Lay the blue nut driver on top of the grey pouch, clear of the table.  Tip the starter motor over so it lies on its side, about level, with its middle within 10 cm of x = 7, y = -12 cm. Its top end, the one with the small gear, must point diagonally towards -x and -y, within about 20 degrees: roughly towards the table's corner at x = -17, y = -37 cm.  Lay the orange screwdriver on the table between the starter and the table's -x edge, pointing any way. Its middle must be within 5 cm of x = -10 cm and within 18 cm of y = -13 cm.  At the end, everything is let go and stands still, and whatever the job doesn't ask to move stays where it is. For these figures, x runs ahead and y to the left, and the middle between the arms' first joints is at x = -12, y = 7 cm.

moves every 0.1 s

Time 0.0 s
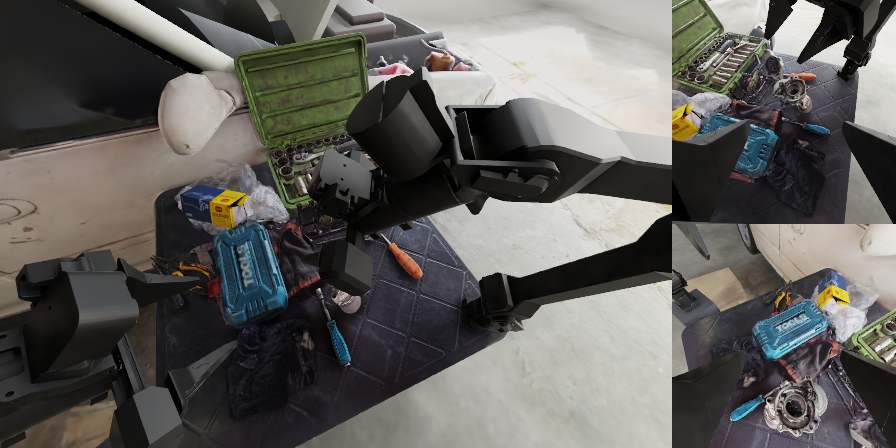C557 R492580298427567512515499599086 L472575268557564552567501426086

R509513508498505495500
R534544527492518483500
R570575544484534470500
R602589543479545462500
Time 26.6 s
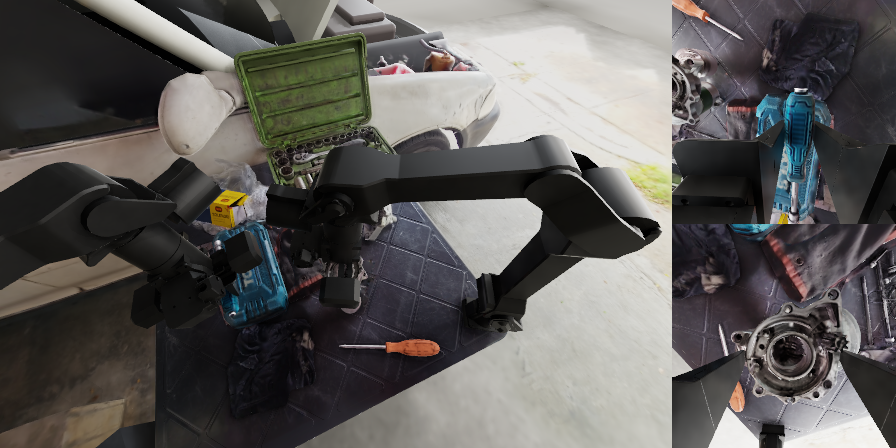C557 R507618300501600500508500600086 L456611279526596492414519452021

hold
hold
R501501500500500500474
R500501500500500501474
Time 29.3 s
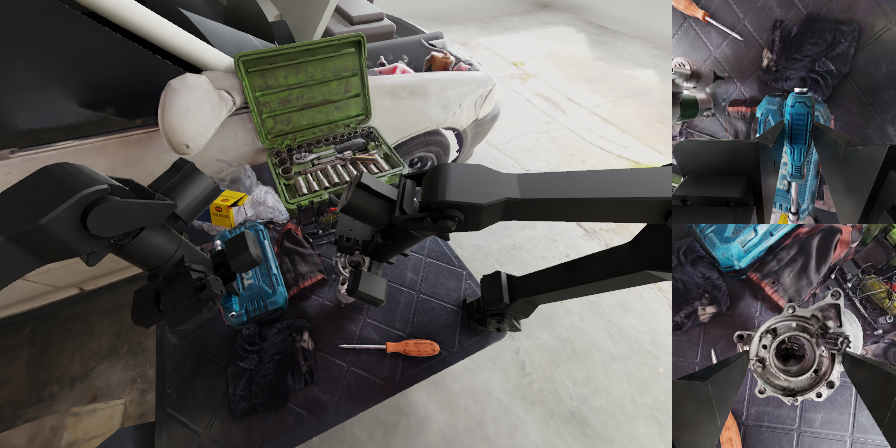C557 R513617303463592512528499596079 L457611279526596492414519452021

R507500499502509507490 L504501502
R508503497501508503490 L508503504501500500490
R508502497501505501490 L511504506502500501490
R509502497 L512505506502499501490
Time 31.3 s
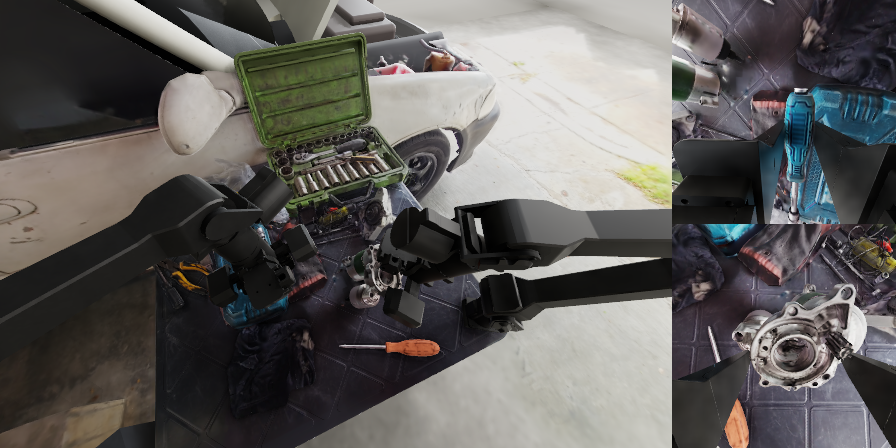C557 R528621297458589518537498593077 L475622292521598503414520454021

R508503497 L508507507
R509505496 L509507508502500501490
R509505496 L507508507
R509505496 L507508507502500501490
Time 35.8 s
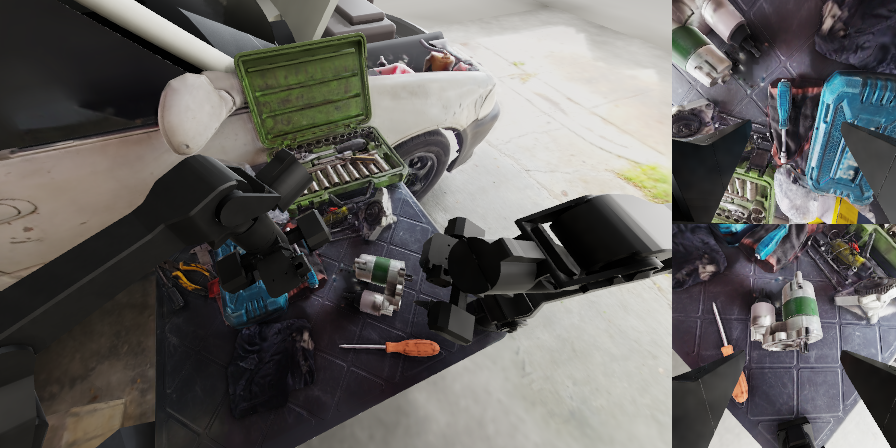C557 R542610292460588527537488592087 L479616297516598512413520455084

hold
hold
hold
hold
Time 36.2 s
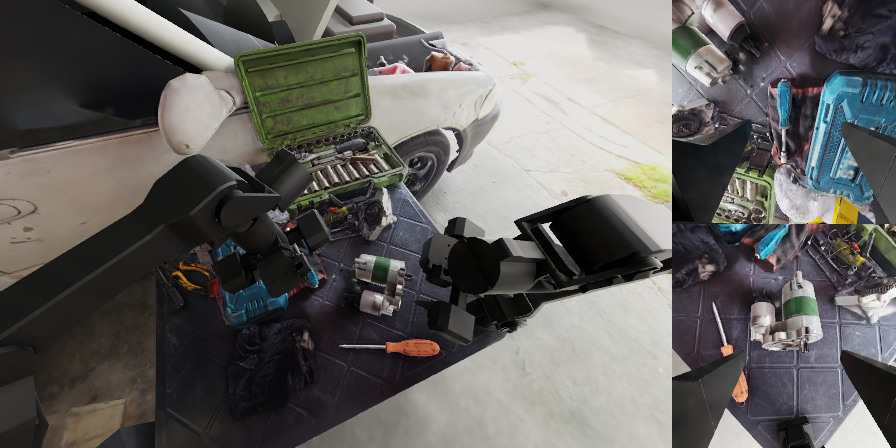C557 R542610292460588527537488592087 L479616297516598512413520455084

hold
hold
hold
hold
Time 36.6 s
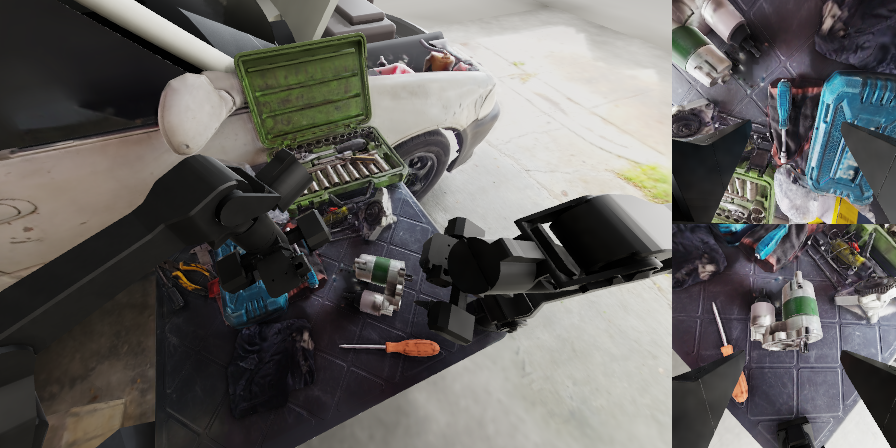C557 R542610292460588527537488592087 L479616297516598512413520455084

done
